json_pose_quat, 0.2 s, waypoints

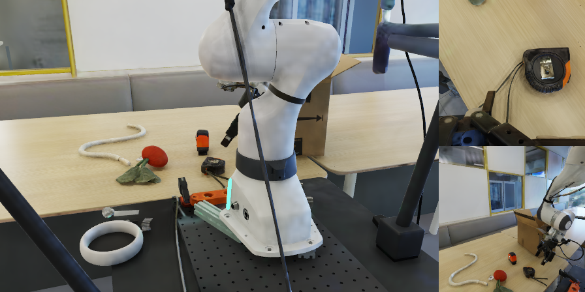R 338 -23 114, 27 45 -85, 84 -54 -1, 88. Camera -664 275 489, 90 -25 -35, -26 -96 0
{"arm": {"position": [0.338, -0.023, 0.114], "rotation": [0.137, -0.844, -0.462, -0.237], "gripper": 0.088}}

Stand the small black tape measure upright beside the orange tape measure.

{"arm": {"position": [0.361, -0.031, 0.097], "rotation": [0.141, -0.840, -0.457, -0.255]}}
